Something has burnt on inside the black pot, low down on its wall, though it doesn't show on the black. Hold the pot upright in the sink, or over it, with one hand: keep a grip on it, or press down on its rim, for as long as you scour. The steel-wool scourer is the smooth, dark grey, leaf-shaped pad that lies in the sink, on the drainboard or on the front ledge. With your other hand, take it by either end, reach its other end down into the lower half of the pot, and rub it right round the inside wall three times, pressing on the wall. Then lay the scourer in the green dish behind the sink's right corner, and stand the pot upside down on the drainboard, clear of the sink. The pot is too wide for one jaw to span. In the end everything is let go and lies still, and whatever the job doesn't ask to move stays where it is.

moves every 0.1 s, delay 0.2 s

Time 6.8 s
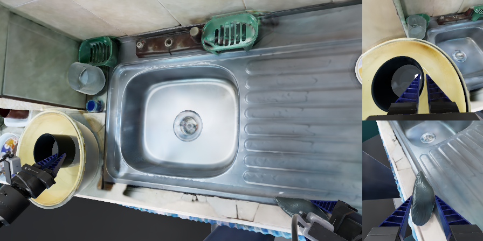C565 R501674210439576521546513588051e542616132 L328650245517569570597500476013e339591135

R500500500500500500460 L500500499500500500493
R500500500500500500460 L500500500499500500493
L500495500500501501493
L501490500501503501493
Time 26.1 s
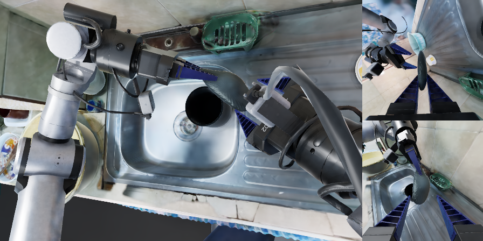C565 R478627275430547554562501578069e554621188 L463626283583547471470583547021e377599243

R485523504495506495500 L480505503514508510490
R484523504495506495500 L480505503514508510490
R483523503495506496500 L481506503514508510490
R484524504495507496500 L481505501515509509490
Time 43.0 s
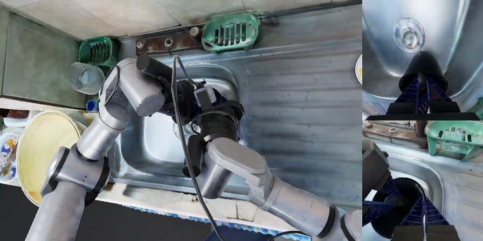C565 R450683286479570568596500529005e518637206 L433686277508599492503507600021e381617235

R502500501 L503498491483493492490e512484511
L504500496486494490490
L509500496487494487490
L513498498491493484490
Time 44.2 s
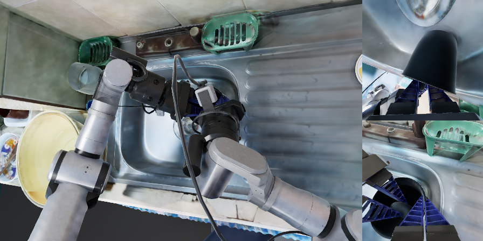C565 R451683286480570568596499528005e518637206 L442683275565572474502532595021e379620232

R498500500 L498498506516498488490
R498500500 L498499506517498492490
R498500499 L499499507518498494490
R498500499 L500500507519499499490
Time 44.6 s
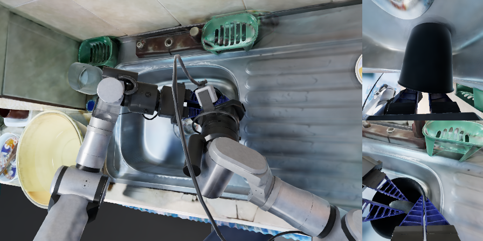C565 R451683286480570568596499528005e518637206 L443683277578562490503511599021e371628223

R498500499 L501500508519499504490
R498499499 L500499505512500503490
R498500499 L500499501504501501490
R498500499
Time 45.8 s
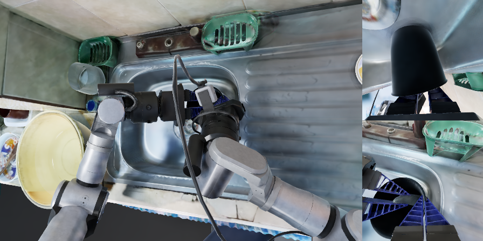C565 R451683286480570568596500528005e518637206 L443684281575566512503479598021e366633213

L497499505509498517490
L496499505507498517490
L494498506505498518490
L492497506504497518490
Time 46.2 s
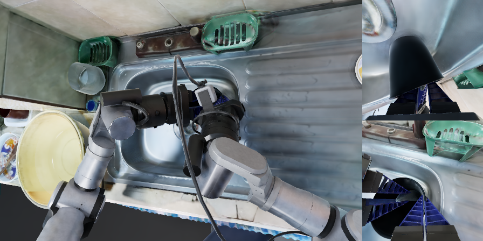C565 R451683286480570568596500528005e518637206 L441686283556579523506467594021e364632212

L490497505500496518490
L489498503497495518490
L488497502494495517490
L486498500491494516490
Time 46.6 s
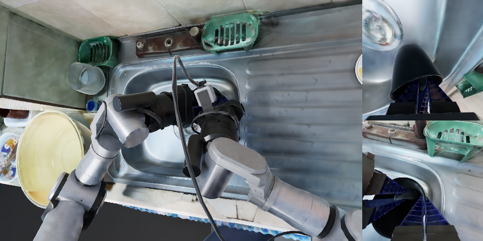C565 R450683286480570568596500529005e518637206 L437686283533591526511469594021e368630219

L488499496487494512490e523488522
L490500492484494510490
R502500501 L492501489482494506490
R502500501 L493500489482494504490
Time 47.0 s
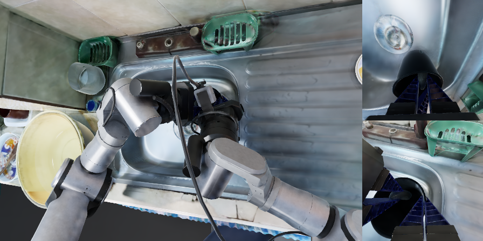C565 R450683286479570568596500529005e518637206 L433686281512598513509486599021e376625228

R502500501 L496500489481494501490
R502500502 L499500488481494498490e512479517
R502500502 L502501486481494495490e508481514
R502500502 L502500490483493494490
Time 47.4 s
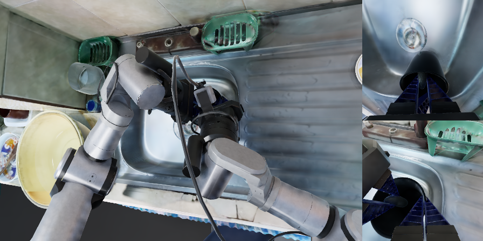C565 R450683286479570568596500529005e518637206 L433685276509599487502512599021e385619234

R502500502 L507500492485493490490
R502500502 L511500493486494487490
R502500502 L513499496489494484490
R502500502 L514499497492493482490
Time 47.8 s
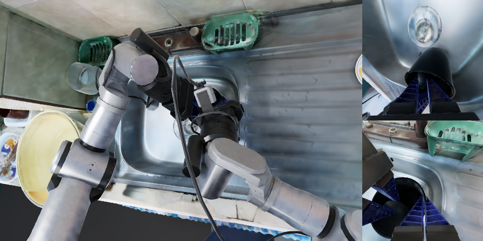C565 R450683286479570568596500529005e518637206 L435685273522592468497533594021e389613238

R502500502 L511499500498493481490
R501499502 L511498501501494481490
R501499502 L508499501505495481490e472520484
L507498503507495482490e471521481
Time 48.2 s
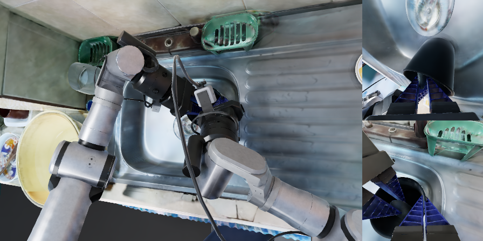C565 R450683286480570568596500529005e518637206 L440684274547581465499540592021e388613238

L502501502510497485490
L503498504512496485490
L502498504513497485490
L501498503515498487490
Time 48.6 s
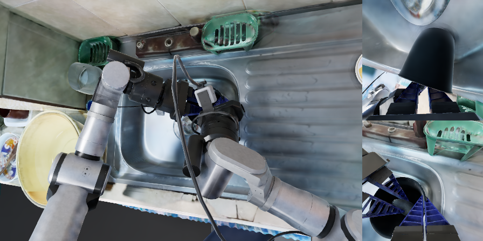C565 R450683286480571568596500528005e518637206 L442683276567570477502529596021e378621231

L500499504516498490490
L500499504518498492490
L502499505518499497490
L503500504518499502490
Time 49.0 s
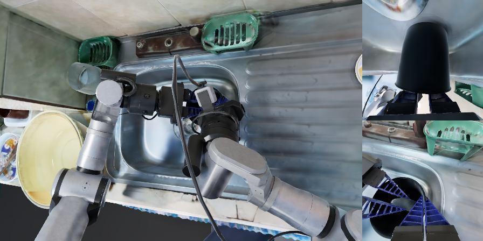C565 R450683286480571568596500528005e518637206 L442683278579561494503506600021e371629221

L503500507518499507490
L503501506516500510490
L501501506513500514490
L499500507511498515490
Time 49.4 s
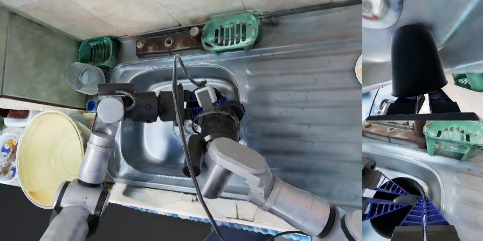C565 R450683286480571568596500528005e518637206 L443684281575565511503481598021e367634213

L498499507510498516490
L496500506508498517490
L494498506506497518490
L493497506504497519490
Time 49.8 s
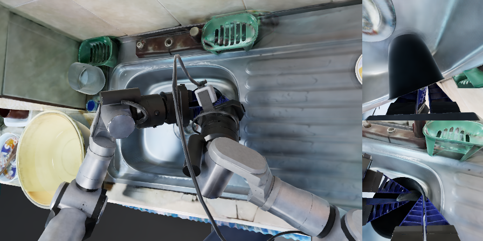C565 R450683286480570568596500528005e518637206 L441686283558578523506468594021e365633212

L492497504501497517490
L491497504499496515490
L492497504499497512490
L493497504498497509490e513497511
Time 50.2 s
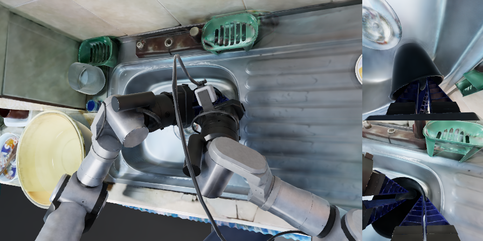C565 R450683287480570568596500528005e518637206 L438686283538589527510467594021e367631216

L491499502496496509490e514497512
L490499501494495509490
L492499501496497507490
L495500502499498504490
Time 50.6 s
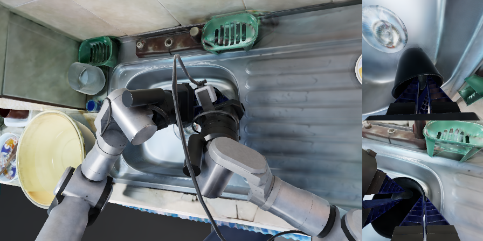C565 R450683287480570568596500528005e518637206 L435686283521595523511474596021e372630221

L496501502
L496501502
L496500502
L497500502
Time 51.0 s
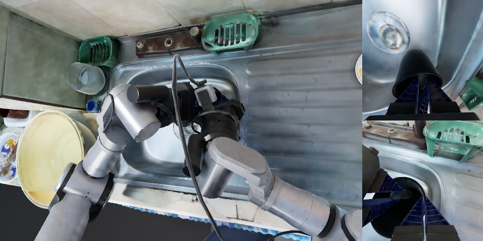C565 R450683286480570568596500528005e518637206 L435686283517596521510477597021e375628224

L497500502
L498500502
L498500502
L499500502
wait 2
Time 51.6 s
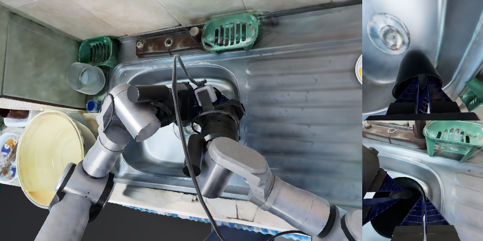C565 R450683286480570568596500528005e518637206 L434686283516596521510477597021e375628224

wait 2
L497499496493498503490
L494499491486495507490
L496500487482495506490
L497501484480495504490
L499501484480495500490e512479519
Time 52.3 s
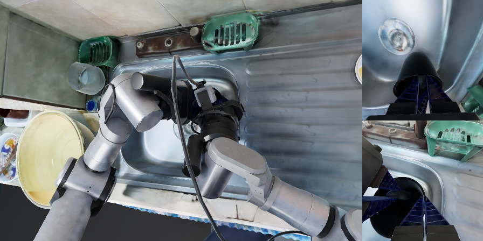C565 R450683286480570568596500529005e518637206 L432685281509599510506489599021e379625228

L502500484480495498490e510478518
L503501486481496496490
L507501484481496493490
Re504497504 L511500487483494489490
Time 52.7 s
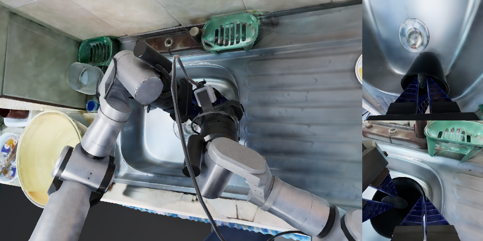C565 R450683286480570568596500529005e518637206 L432685276510598484499516599021e385617236

Re504497504 L515499489485494487490
L510499492493497491490
L507497493500500496490e487501498
L504495497507502498490e474506494
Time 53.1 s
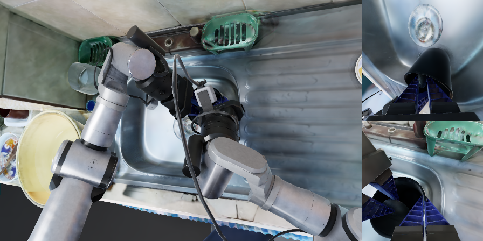C565 R450683286480570568596500528005e518636207 L435685274524591467496535594021e390613239

L501494500511504499490
L504490502515504498490
L505487505518504497490
L505481503516504496490
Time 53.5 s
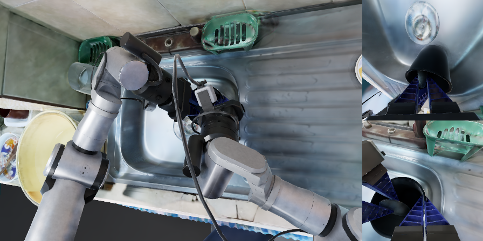C565 R450683286480570568596500528005e519636207 L435682275526594478497524597021e381614236

L503476501514503496490e473497492
L503469500509503496490e477491497
L502467496505503497490
L503472497503502497490
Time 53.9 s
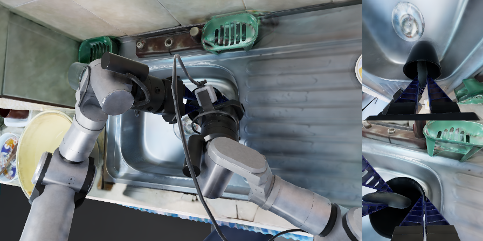C565 R450683286480570568596500528005e519636207 L435674279529596498500502600021e370616232

L502471497501501497490
L502467497499500496490
L502466499500500496490e490481505
R500498499498502501496 L502470500499497494490e487482503
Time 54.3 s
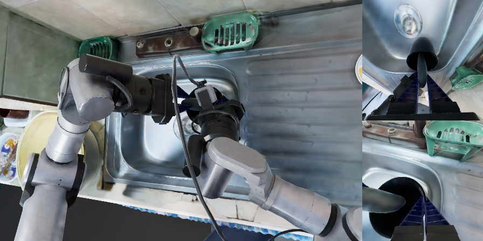C565 R450683286480570568596500528005e518636207 L434662279533595501501498600021e365612233

R500496499497505501496 L501472502498494493490
R500491495494510503496 L501480506497490491490
R499486491492513504496e487497510 L501486509497487490490
R499483485491514505496e487496510 L500494508495485489490
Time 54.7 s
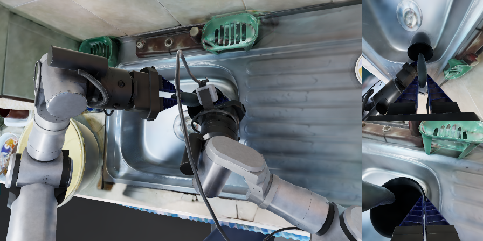C565 R451683286483572567597500525005e518636208 L433651280539592502495499600021e361606234

R499483481492515504497 L500495509495485489490
R499483481492516505497 L499495509495485489490
R500481485493516505497 L499495509495485489490
R501479489495517505497e490492514 L502496511495485488490
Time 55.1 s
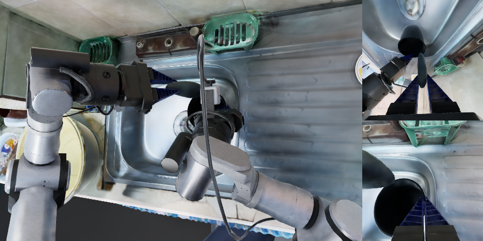C565 R454680278496581558600506499004e511636211 L433645286551585509471507595021e358608231

R500479490496518505497e492489517 L506496513496486488490
R501478492496517504497 L512497516496487487490
R500479490495517505497 L516499519496487485490
R506476495497517502497 L520500522496488484490
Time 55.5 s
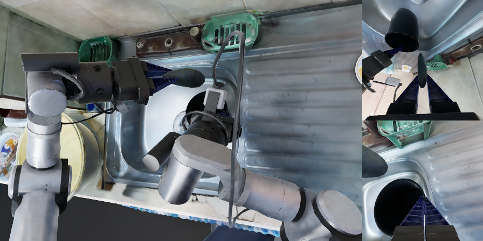C565 R456674273505586551596510475004e507634214 L433643292560578516454517587021e356611228

R504477495497516502497 L523501524496488485490
R502481492495516503497 L524501526497488485490
R502482493495517503497 L524501525497489484490
R499484494496516503497 L522501523497489485490
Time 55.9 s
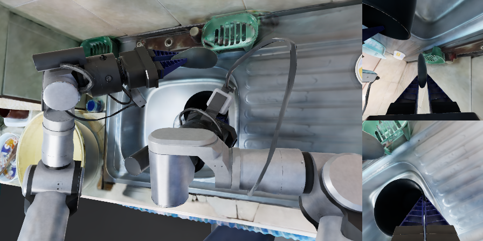C565 R458667268512590541585512449004e513613232 L440643303570566526443531576021e361617227

R498487495497513502497e495476511 L519501519497491487490
R498491496497510501497e496480508 L516501514497493489490
R498491497497510501497 L514500511498494491490
R497492496497509502497 L512500509498495493490
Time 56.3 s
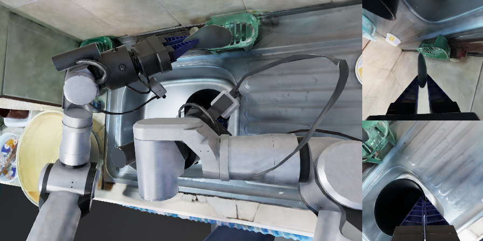C565 R459662265518594530569510428004e512602238 L448643315577552537439546564021e369622227

R496493496498507502497 L510500506498497494490
R496494497498506502497e498482505 L509499505499498495490
R496495497498505501497e499480506 L509497504499498495490
R498493499499506500497 L509498502499499496490
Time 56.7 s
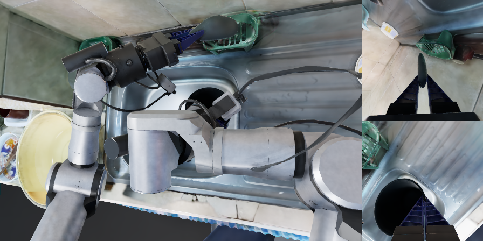C565 R459660264521595525559508420004e510598239 L451643319578547541438552559021e372624227

R497494497498507501497 L508498501499499497490
R496493496497507502497 L508498501500499497490
R496493495497507502497e499481504 L508498501500499497490
R496494496498506502497e500476504 L507499500
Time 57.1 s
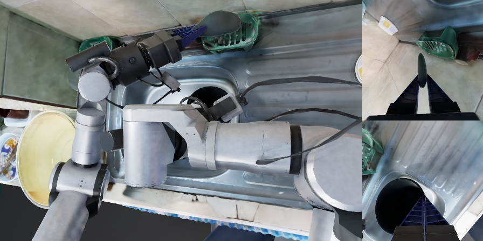C565 R459658263523595520551506414004e510593241 L452643321578544544438554557021e374625227

R499495501 L505499498
R498498500 L505498498
R497499499 L505498497
R497499498 L505498497
